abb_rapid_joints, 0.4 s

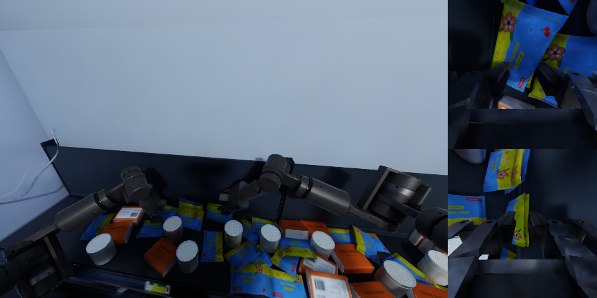R joints -16 86 20 -75 52 68 -23, 617 5 118, 49 41 -77, 86 -11 49, 22. L joints -135 -77 143 -90 -27 96 29, 641 308 33, 34 2 -94, -93 -16 -34, 44. Torso joints 285. Base. Camera 107 -1 653, 90 -1 -44, 0 -100 1
T_ROB_R: MoveAbsJ [-15.9,85.8,20.0,-75.1,51.9,67.5,-23.0], vmax, fine, tool0;
T_ROB_R: g_MoveTo 21.5;
T_ROB_L: MoveAbsJ [-134.5,-77.1,143.2,-90.0,-26.5,95.7,29.1], vmax, fine, tool0;
T_ROB_L: g_MoveTo 44.3;
Set_torso [284.6];
Set_base [0.0,0.0,0.0];

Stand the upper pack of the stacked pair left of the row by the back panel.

T_ROB_R: g_MoveTo 23.4;
T_ROB_L: MoveAbsJ [-134.5,-77.2,143.2,-89.9,-26.5,95.5,29.1], vmax, fine, tool0;
T_ROB_L: g_MoveTo 43.7;
